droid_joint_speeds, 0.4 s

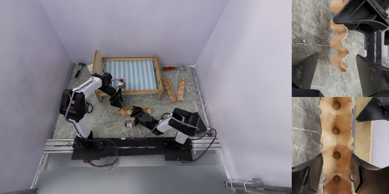R joints 65 95 20 57 12 -70, 221 13 77, 58 75 -30, 40 6 91, 51. L joints -16 102 76 -65 58 58, 250 98 131, -26 -81 -53, -88 -3 48, 76. Camera -193 -20 974, 51 -5 -86, 0 -100 6

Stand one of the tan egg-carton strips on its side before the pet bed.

[0.00, 0.02, 0.00, 0.02, 0.01, 0.00, 0.44, -0.07, -0.02, -0.16, 0.17, 0.04, -0.02, 0.12]
